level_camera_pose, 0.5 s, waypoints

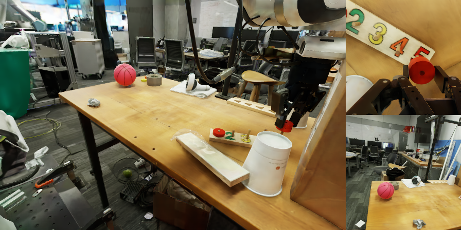R 307 207 391, -2 100 2, 97 2 25, 36. Camera 291, 2 45 89, 100 -4 0
R577552348498600502597502525036

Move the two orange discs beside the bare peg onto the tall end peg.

R577551348498600503597501525015
